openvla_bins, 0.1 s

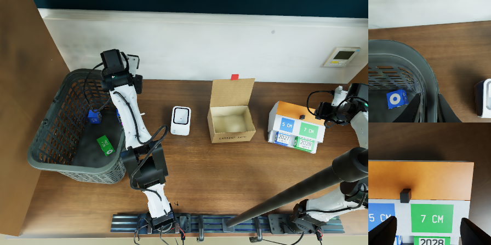R 580 -34 909, 11 -2 99, 96 24 -10, 60. L -195 -151 843, 2 -19 98, 100 9 -1, 15. Camera 940, 4 -54 -84

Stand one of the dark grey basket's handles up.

128 128 128 128 128 128 153 128 129 129 128 128 128 37
